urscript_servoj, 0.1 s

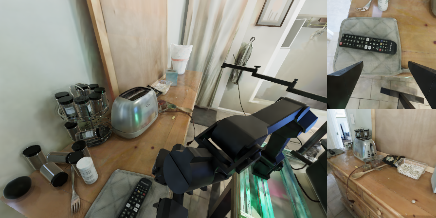R joints 54 117 109 -55 22 35, 341 362 85, 55 12 -83, 23 -97 1, 86. Camera 276 517 447, 37 -76 -54, -88 -46 5
servoj([0.9465, 2.0400, 1.9066, -0.9664, 0.3874, 0.6163])
rq_move(0)

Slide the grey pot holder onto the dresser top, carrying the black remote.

servoj([0.9527, 2.0632, 1.9256, -0.9659, 0.3847, 0.6250])
